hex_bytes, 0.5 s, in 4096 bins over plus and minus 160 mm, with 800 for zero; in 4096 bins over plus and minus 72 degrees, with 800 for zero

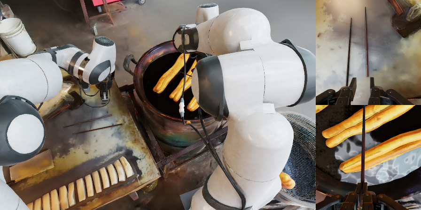R 224 738 625, 12 98 -16, 87 -3 49, 7. L -274 799 542, -24 97 -7, -26 1 97, 28. Camera 965, 0 84 54, 100 0 0

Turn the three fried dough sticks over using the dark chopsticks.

8007F57FD8037FE7FCFFF7FC7D58507FE8007FDAD5
